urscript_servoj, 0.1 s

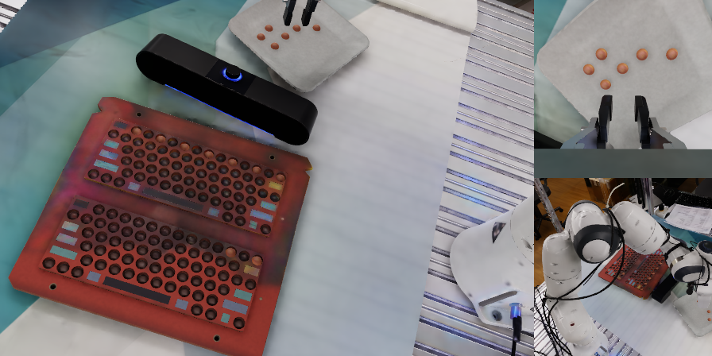R joints -19 18 -14 -131 8 147 67, 444 -293 78, -1 2 -100, -88 -48 0, 24. Camera 385 415 733, 1 -50 -87, -93 -31 18
servoj([-0.3338, 0.3187, -0.2436, -2.2777, 0.1366, 2.5696, 1.1646])
rq_move(179)

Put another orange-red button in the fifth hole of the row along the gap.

servoj([-0.3524, 0.4126, -0.2307, -2.2321, 0.1719, 2.6229, 1.1324])
rq_move(182)
